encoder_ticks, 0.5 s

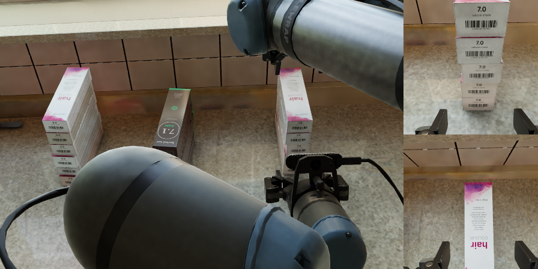R joints -66 -117 -79 -60 85 23, 736 -154 213, 28 0 -96, -1 -100 0, 73. L joints -126 -143 -97 25 122 -20, 629 -153 42, 88 -1 -47, -1 -100 0, 74. Camera -4 -6 756, 73 4 -69, 0 -100 -5
1299,714,1152,1365,3012,2313,73,613,415,942,2337,3431,1819,74

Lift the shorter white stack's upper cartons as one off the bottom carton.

1299,714,1152,1365,3012,2313,73,651,376,1044,2287,3400,1844,74
